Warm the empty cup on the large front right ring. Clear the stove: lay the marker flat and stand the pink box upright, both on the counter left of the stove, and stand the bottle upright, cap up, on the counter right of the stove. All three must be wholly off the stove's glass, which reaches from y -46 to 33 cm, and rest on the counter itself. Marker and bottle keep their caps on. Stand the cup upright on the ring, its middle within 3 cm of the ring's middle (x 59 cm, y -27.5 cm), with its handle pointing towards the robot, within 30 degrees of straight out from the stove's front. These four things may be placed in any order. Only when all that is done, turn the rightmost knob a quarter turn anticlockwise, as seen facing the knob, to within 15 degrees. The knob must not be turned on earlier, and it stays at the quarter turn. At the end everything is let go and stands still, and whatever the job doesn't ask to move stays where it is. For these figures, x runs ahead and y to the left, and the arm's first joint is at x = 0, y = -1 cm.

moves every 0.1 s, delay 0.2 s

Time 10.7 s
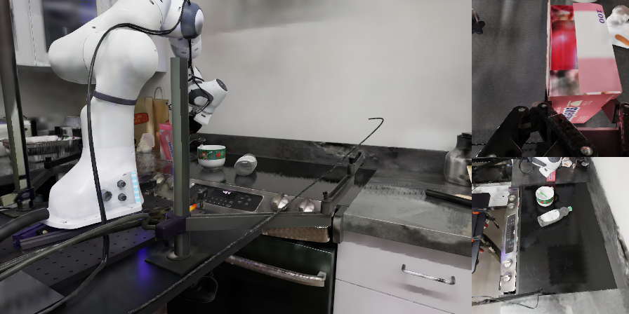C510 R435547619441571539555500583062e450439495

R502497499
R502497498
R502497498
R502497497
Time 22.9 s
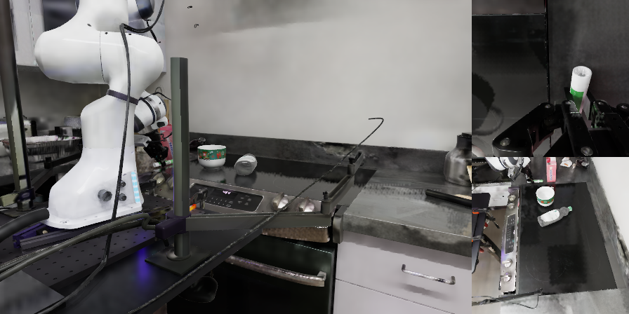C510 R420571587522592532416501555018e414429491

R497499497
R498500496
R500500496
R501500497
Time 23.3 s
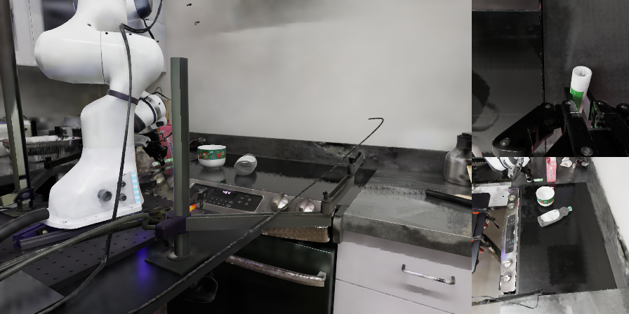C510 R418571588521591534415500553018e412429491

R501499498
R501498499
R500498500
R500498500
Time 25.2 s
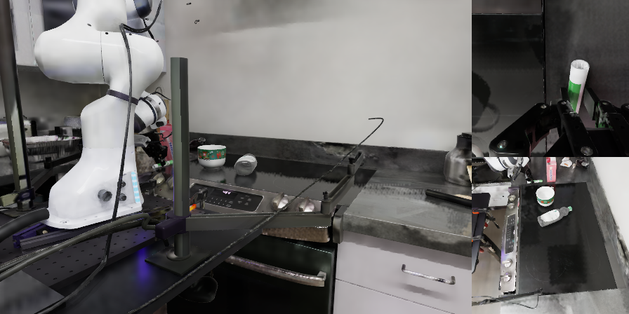C510 R419570587521591534415500553030e412429491

hold
hold
hold
hold
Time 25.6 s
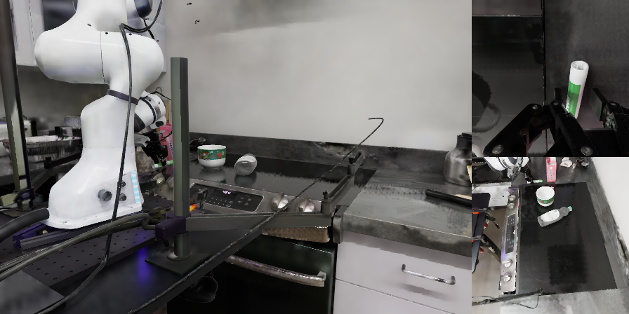C510 R418570587521592534415500553040e413429491

hold
hold
hold
R500490496
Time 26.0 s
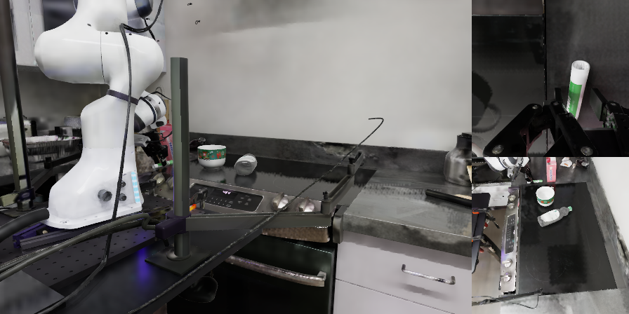C510 R419570587521592534415500553040e413429491

R500480492
R507466488499502501500
R513455486497504502500
R532449481495508505500
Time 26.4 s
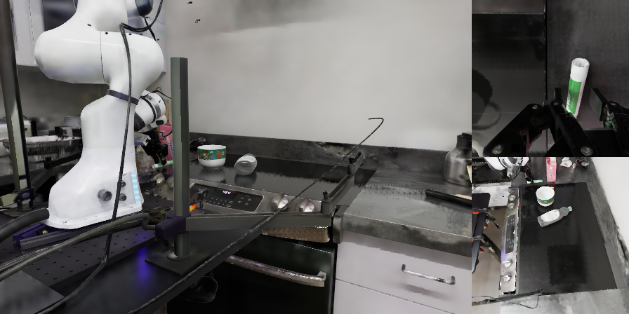C510 R419568587521592534415500553040e414427489

R548446478492511507500
R561448472491513509506
R567450469491514509506
R568456467491514510505
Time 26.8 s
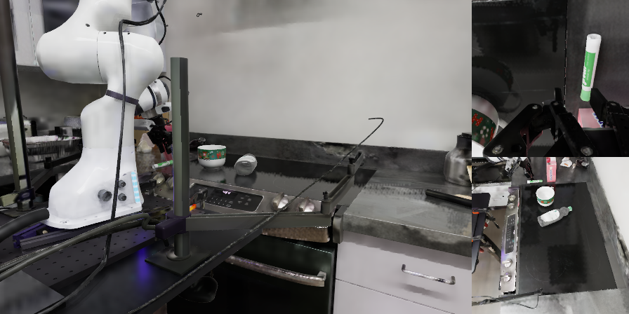C510 R428554583520594527420500559040e423417482

R567462466491514511500
R567473468491514512500
R570481472492514512500
R567491477493513511500
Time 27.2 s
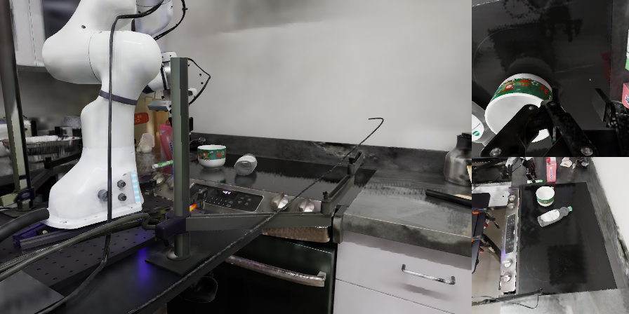C510 R448542576516597516428500569046e434409472

R564497484494512510500
R553501491495510509500
R545503497496509508500
R534505503497507507500
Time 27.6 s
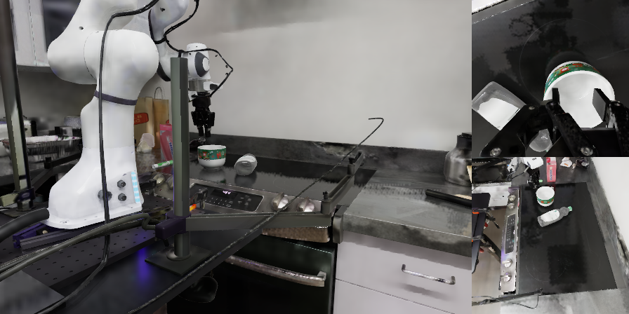C510 R472536564506600505438499578046e441406466

R526507507498506505500
R517509510499504504500
R510509512500503503500
R505508512501503502500
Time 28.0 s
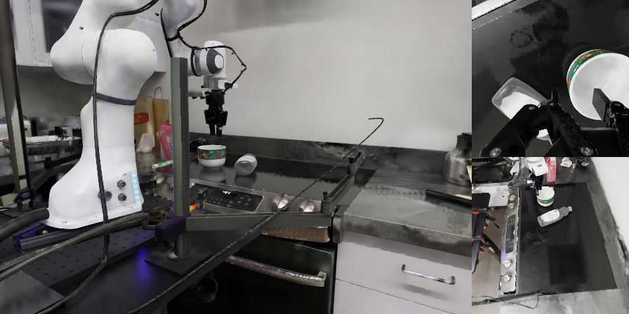C510 R482535561500600502442499582046e445407465

R504507511
R504507511
R504506511
R505506510
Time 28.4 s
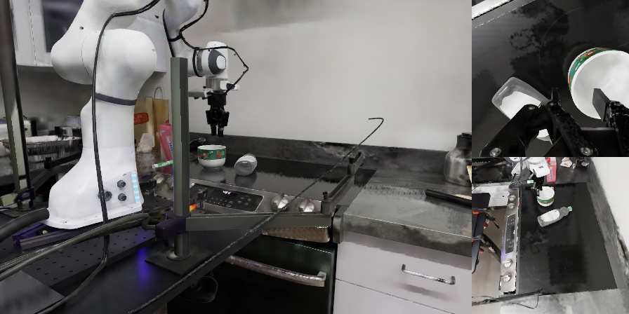C510 R483536561499600501443498582046e446407466

R505505507
R504504504
R503501501
hold
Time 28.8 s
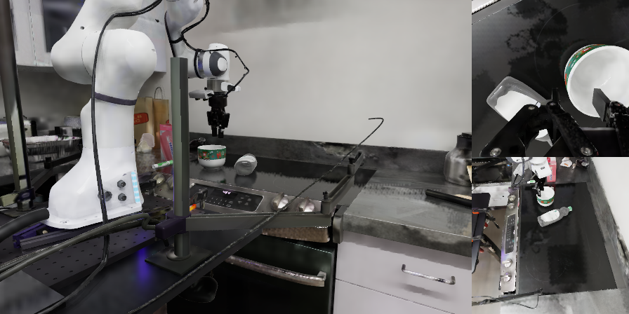C510 R483537564498600502444497583046e447409468

R501498499
R500498499
R499498499
R499498499
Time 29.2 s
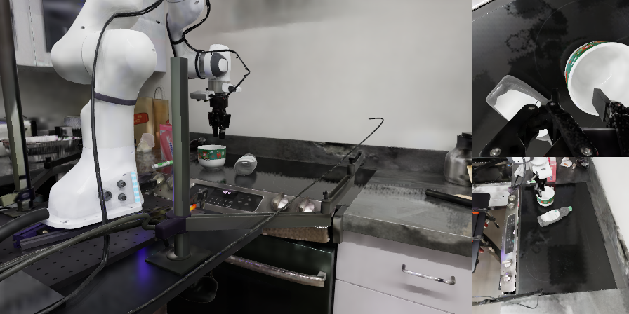C510 R484538564498600502444497583046e447409469

R498498499
R498499499
R498499499
R498499498
R498499498
R499499498
R499499497
R499500497
R500500498
hold
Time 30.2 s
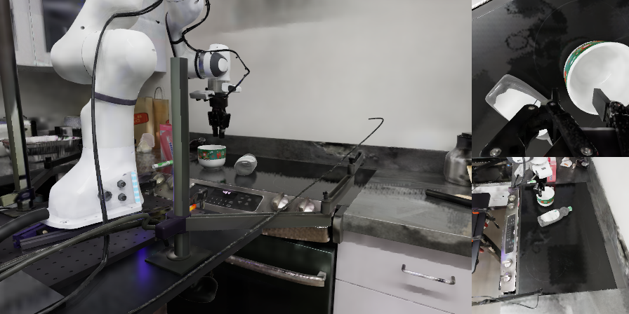C510 R484537564498600502444497583046e447409469

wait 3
R501508504
R503517508
R503530508
R503541507
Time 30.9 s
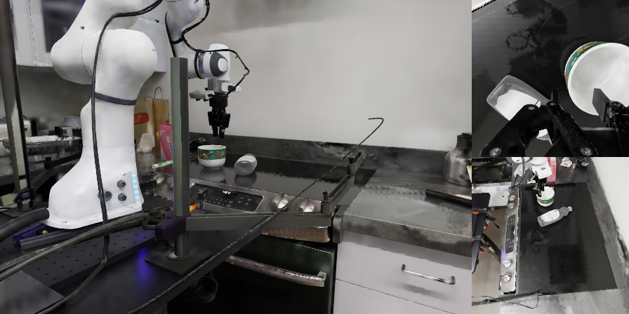C510 R484537564498600503445497583046e447409469

R503545507
R503544507
R503537507
R503529508
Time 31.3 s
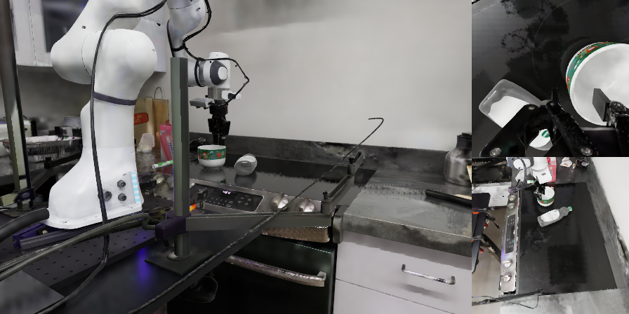C510 R484546564498600503445497583046e449412472

R503523507
R502520506
R502515505
R501511503
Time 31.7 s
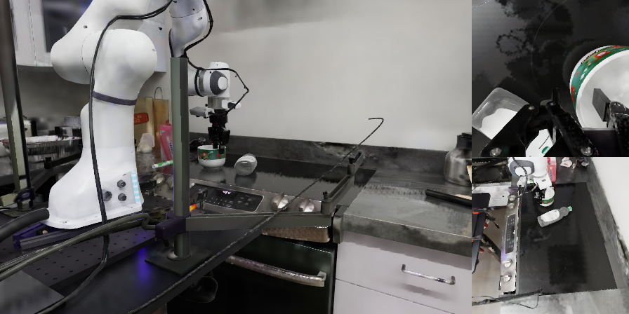C510 R484554564498600503445497583046e450416476

R502508503
R502506504
R502506504499499500460
R502506504499499500460
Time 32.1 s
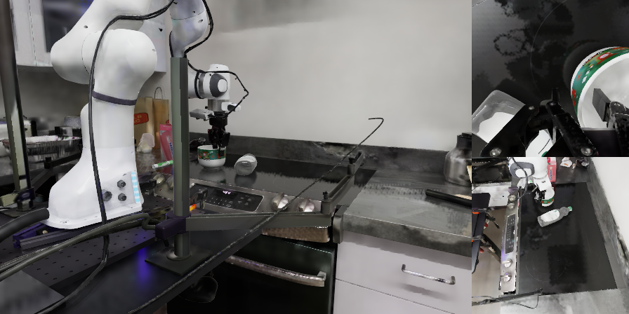C510 R483555564498600503445497583046e451416477

R502506504499499500460
R502505504499499500466
R502504504499499499476
R502503504499499499486
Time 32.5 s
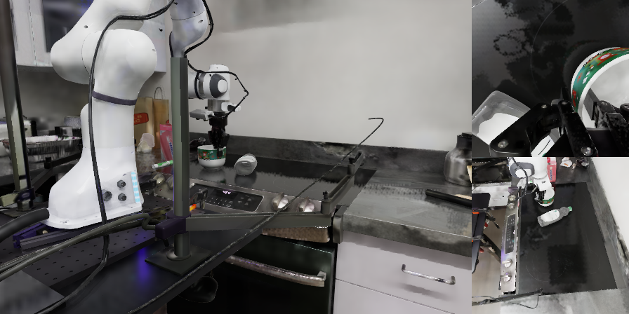C510 R483556564498600502445497583019e451417477

R502501502499499499494
R501501500499500500494
R501501499499500500494
R501501499
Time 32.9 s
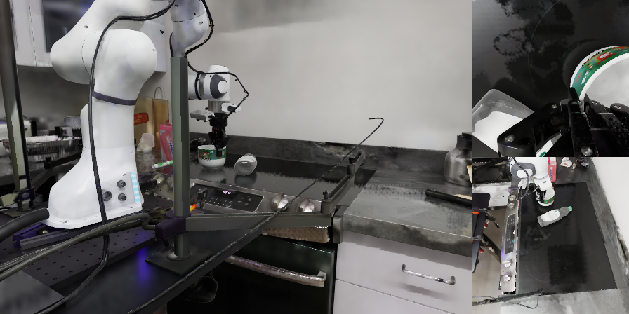C510 R484556565498600503445497583006e451417478

R501501499
R501501499
R501501498
R501502498
R500502498
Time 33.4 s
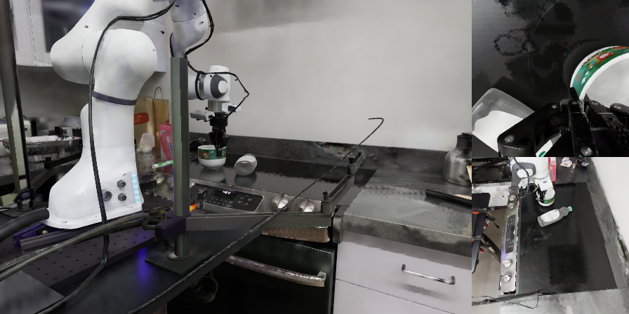C510 R484556565498600502444497583006e451418478

R500502498
R500502498
R500502498
R500502498
R500502498
R500502498
R500490499
R501479500500499500494
R509463495500491500494
R518447491501483500494
R531437485502471500494
R541432479503462501494
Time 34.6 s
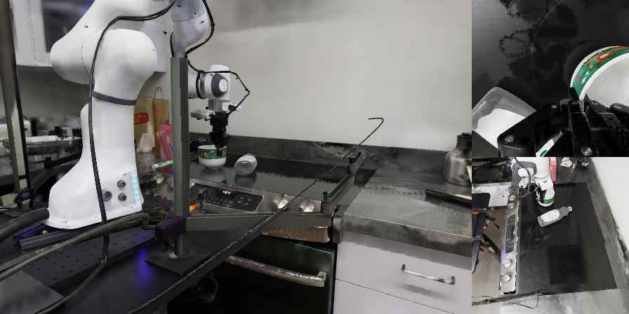C510 R485555564499600500442500582006e451417477

R547436475503455501494
R548444473503452502494
R548453474503450502494
R548460476503450502494
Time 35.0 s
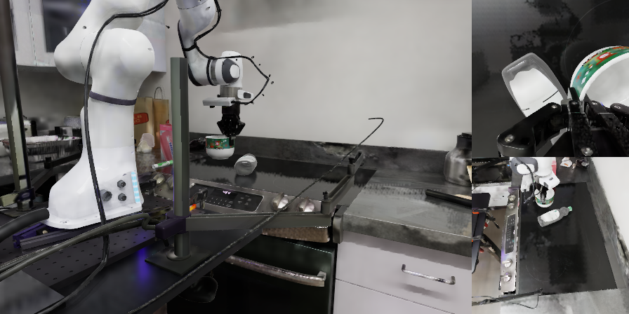C510 R496544559499600498422500563006e453413471

R549468478503449501494
R551473479503449501494
R552479480503449501494
R554485482503449502494
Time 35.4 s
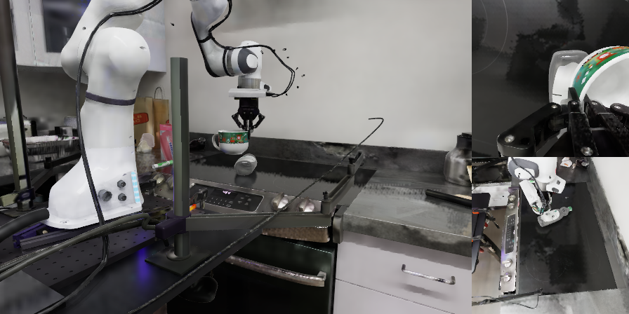C510 R515536549498600497401498515006e459411465

R556492485503450502494
R557498487503450502494
R558503489504450502494
R559506490504450502494
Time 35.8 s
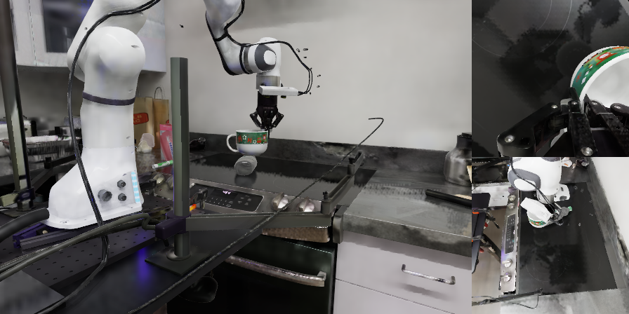C510 R532535539498600496405497468006e465413462

R559509492504451502494
R559510492503452502494
R554511495503456501494
R550512498504459501494
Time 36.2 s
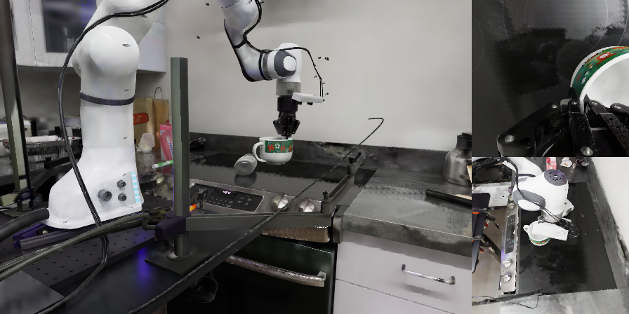C510 R548541533499600495426496433006e474419461

R538514503504467501494
R529516507504474501494
R518512511504482501494
R510508514504488500494
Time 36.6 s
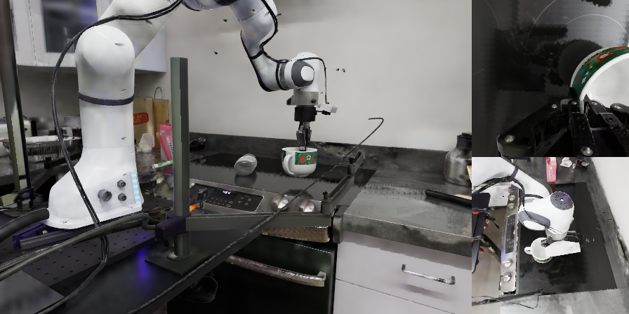C510 R564550526499600494458494409006e484428461

R506502516505492500494
R505498516505494499494
R503496514505494499494
R503496513505495499494
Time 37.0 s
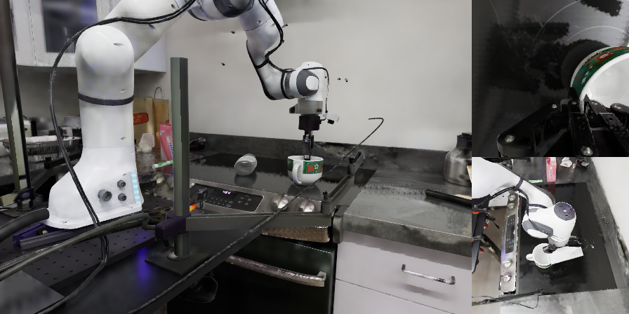C510 R567557526498600493466493406006e488434461

R502495513505495499494
R502495513505495500494
R502495513505495500494
R502495513505495500494
R502496511504496500494
R501496508503498500494
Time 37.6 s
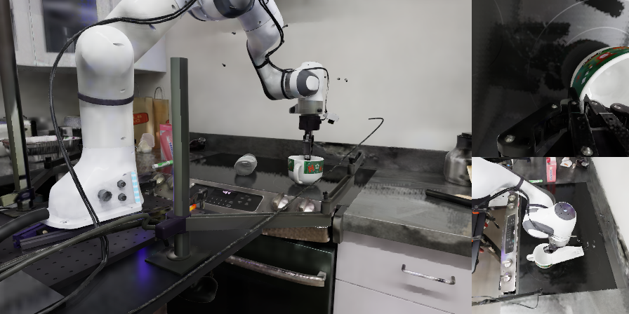C510 R567557527499600494468494405006e489434461

R500496505
R499496503
R499496501
R499496500
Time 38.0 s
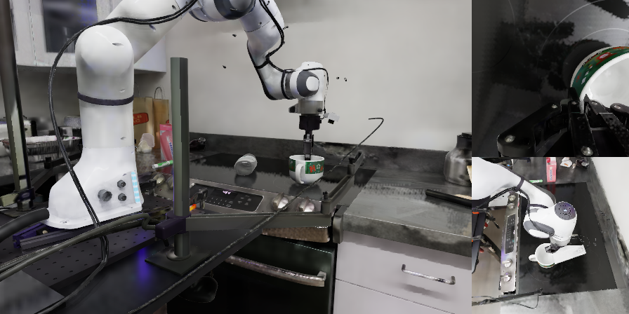C510 R568557529500600497471497404006e489435461

R499497500
R499497499
R499497499
R499497499
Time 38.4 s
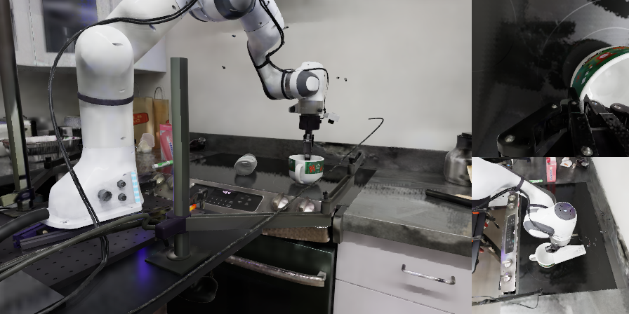C510 R568557530499600497471497404006e489435461

R500497499
R499497498
R499497498
R499498498
R499498498
R499498498500500500540
R499498498500500500540
R499498498500500500538
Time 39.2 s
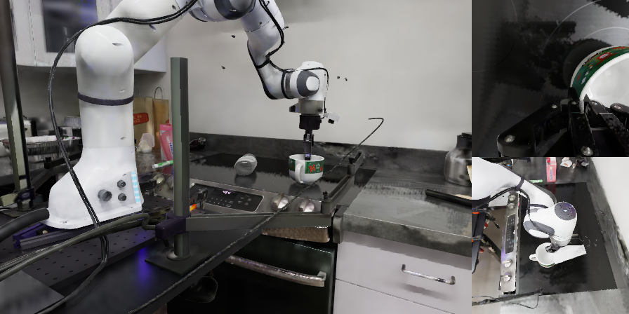C510 R568556530499600498470498405007e489435461

R497502497499500500529
R496506497499500501520
R496508498499500501511
R497507498
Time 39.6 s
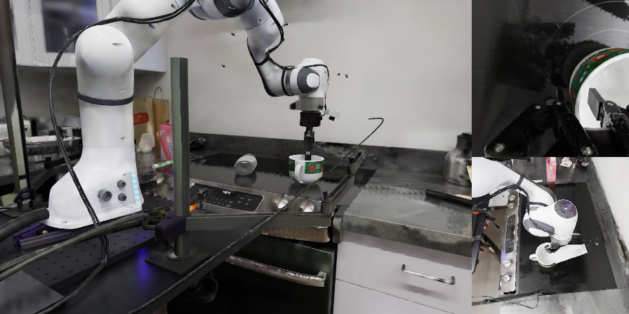C510 R569554530500600498470498405035e488434461

R499505499
R501504500
R502503501
R503502502
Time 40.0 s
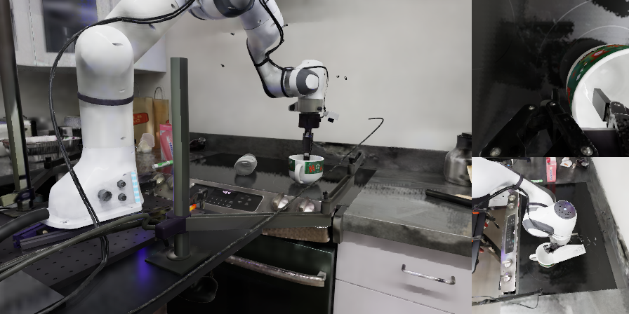C510 R567555529499600497471497404046e488434461

R502502502
R503501502
R503501502
R499490501
R496480500
R494466502501501499500
R492454504501503499500
R484456510500508500500
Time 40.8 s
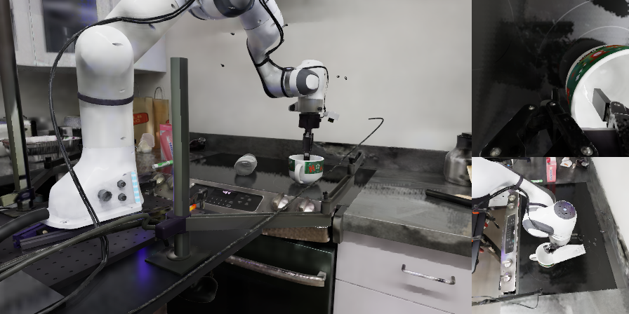C510 R568554529499600497470497405046e488433461

R476463515499514500500
R464480528498524500500
R454494539498531499500
R447502545498536499540
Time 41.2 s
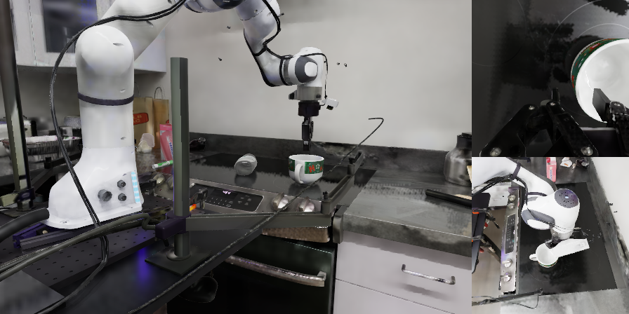C510 R567544533501600499463500407046e485429461

R445504546497539498540
R447503546497541498540
R450502545497542497531
R451502545497542497522
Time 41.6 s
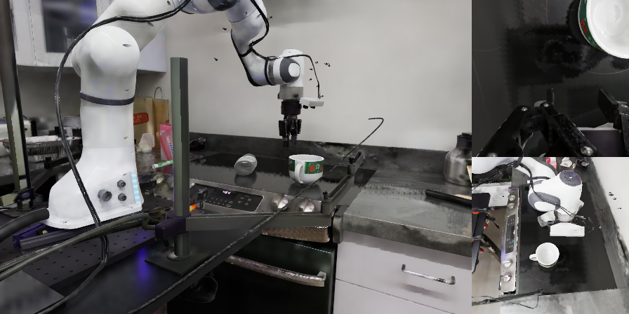C510 R554544546500600498439499421057e480428467

R453503546497542498513
R454505547497542498505
R455506547496542499500
R459508544496540499500
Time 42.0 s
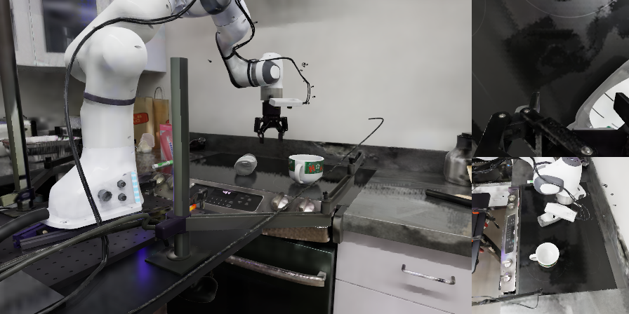C510 R536545563501600496411499455088e472429476

R463508541496537499500
R471508535496532499500
R477507530497528499500
R484505522497522499500
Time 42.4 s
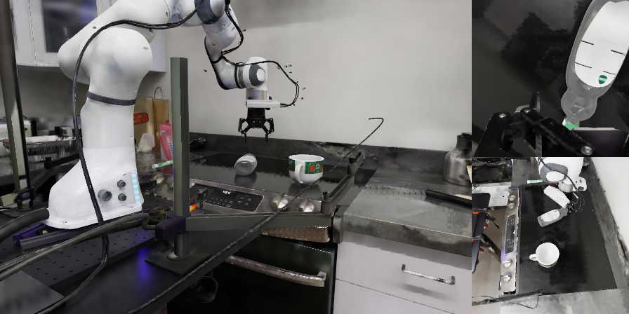C510 R521547576500600494400499490088e467434484

R489504517497517499500
R495502509497512499500
R499500505498508500500
R501499501498505500500
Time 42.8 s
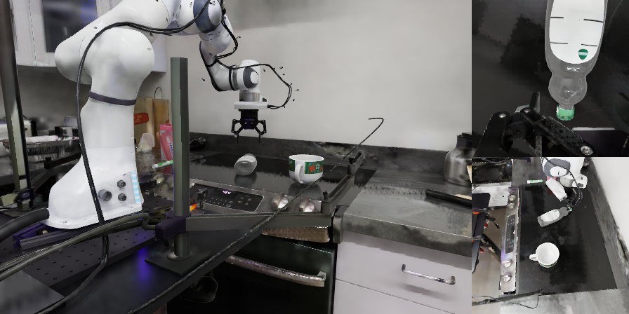C510 R515549583499600493400499510088e465438488

R502499499498504500500
R501499499498504500500
R500499499498504500500
R500499500498503500500
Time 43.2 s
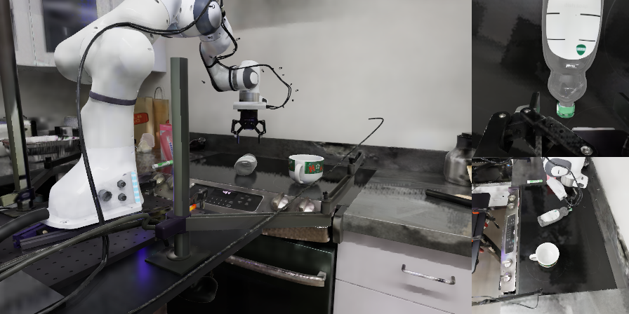C510 R515549584499600493401499513088e464440489

hold
hold
hold
hold
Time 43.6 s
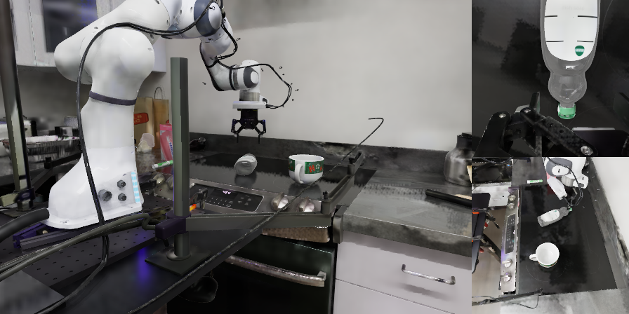C510 R515549584498600491401499515088e465441490

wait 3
R500509498
R501519498
R501532498
R502541499
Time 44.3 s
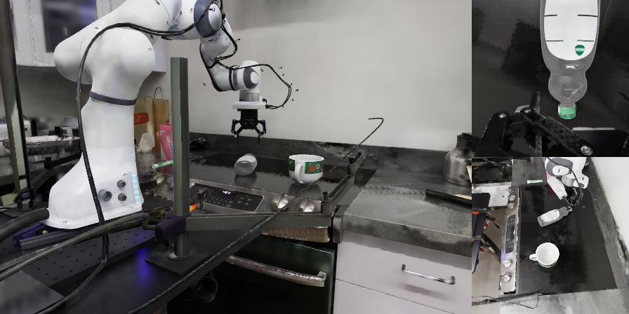C510 R515550584498600491401500516088e465442490

R503543502
R504540504
R505532506
R506525507
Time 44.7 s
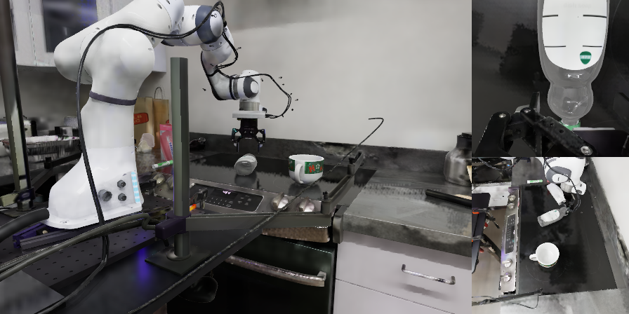C510 R515559582497599489401499516088e465445492

R504519505503500498500
R503515503503500498500
R501510501
R500505499
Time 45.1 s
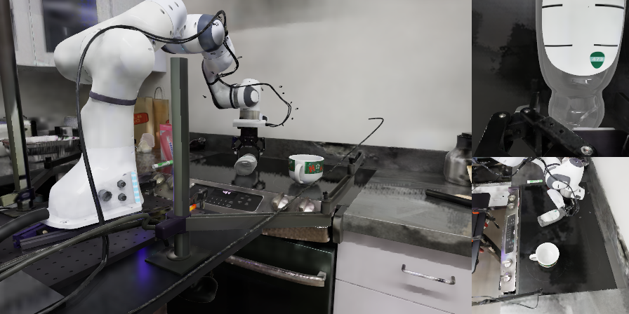C510 R515568583497599489401499516088e466451493

R500502498
R500501498
R500500498501500499460
R499500498501500499460
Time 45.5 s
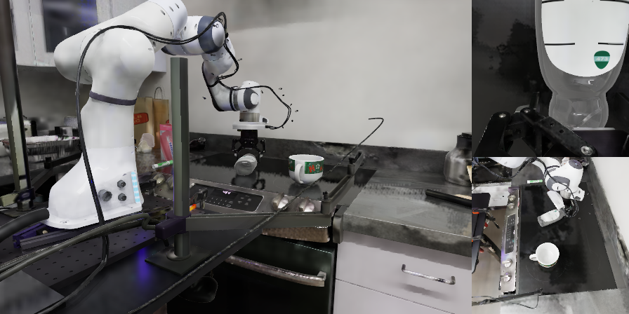C510 R515570583497599490401499516088e467452494

R499500498501499499460
R499500498501499499460
R499500498501499499460
R499500497501499499460
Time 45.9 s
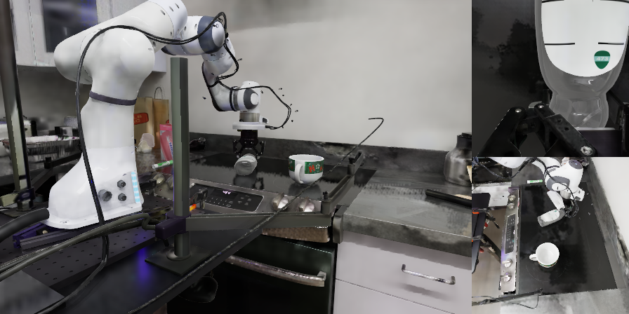C510 R515570583498600490401499516067e467452494

R499500497500499499460
R499500497500499499460
R500500497
R500500497
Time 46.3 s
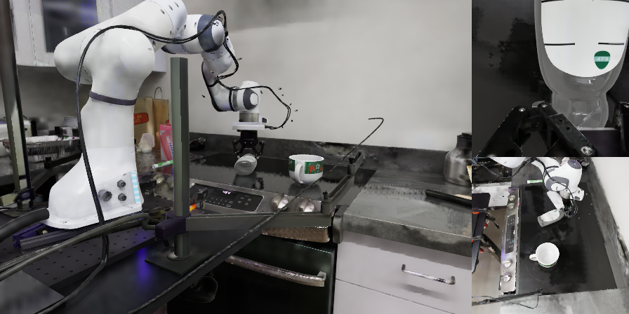C510 R515570583498600492401500516061e466451493

R500500498
hold
hold
hold
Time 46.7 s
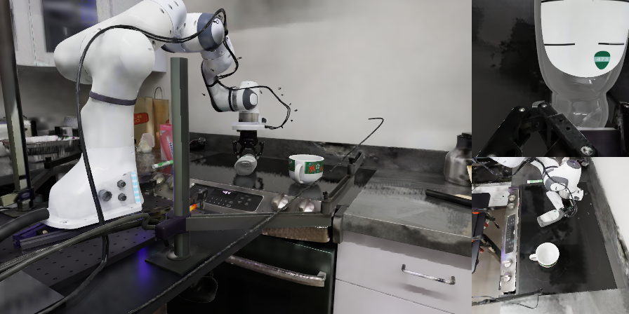C510 R515570582499600491401500515061e466450493

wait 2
R500489500
R500478499
R503456491
R505436482501501501490
R511425461502501501490
R516422443504501501490
